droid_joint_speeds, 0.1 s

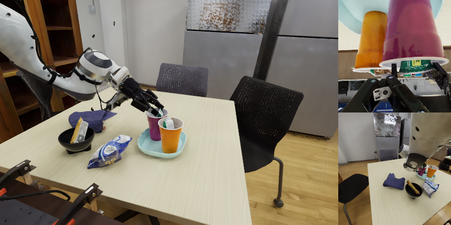R joints 62 82 -60 -103 12 136 102, 615 -99 133, 1 -85 -52, 100 1 0, 55. Camera 6 -339 436, 86 28 -43, 32 -95 4

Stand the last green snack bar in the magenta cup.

[0.01, 0.00, -0.01, -0.01, 0.00, 0.00, -0.01, 0.37]
